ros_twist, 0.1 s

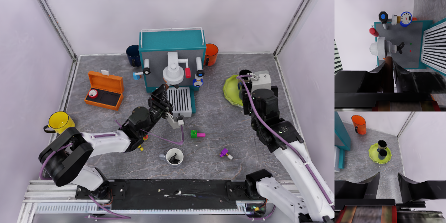R 275 -306 256, 88 -26 -40, -11 -93 35, 57. L 344 44 229, 81 -59 0, 1 2 -100, 22. Camera -162 11 952, 49 3 -87, 1 -100 -2

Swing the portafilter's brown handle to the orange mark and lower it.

right_twist: {linear: {x: 0.000, y: 0.000, z: 0.000}, angular: {x: 0.00, y: 0.00, z: 0.00}}
right_gripper: {position: 0.057}
left_twist: {linear: {x: 0.017, y: 0.033, z: 0.000}, angular: {x: 0.00, y: 0.00, z: -0.50}}
left_gripper: {position: 0.000}
